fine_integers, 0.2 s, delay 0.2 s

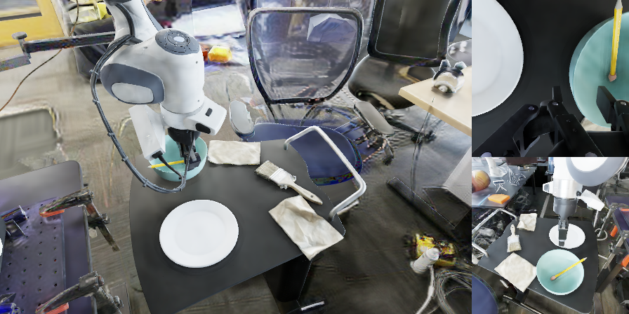R 447 144 117, 0 21 -98, -2 98 21, 40. Camera 338 -420 654, 29 67 -68, 92 -40 0
44702,14370,11726,-355,31222,3292,4013

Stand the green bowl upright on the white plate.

44284,14259,11842,-240,31231,3193,3970
